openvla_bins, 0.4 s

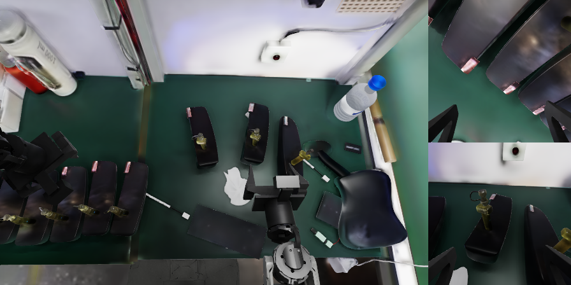R 133 65 598, -3 -77 63, 100 -2 2, 89. L -361 61 581, -1 30 96, -70 68 -22, 89. Camera 713, 3 -31 -95

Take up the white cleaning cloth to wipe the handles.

125 132 127 124 153 105 97 148 119 124 128 132 138 171
